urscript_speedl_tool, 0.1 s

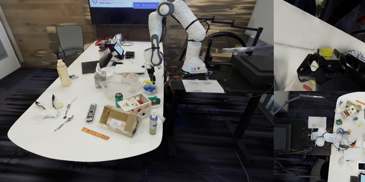R 162 816 1400, 20 98 -4, 25 -9 -96, 66. Camera 838, 0 55 84, 100 0 0

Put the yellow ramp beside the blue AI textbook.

speedl(in_tool([0.000, 0.000, 0.000, 0.00, 0.00, 0.00]), a=5)
rq_move(63)
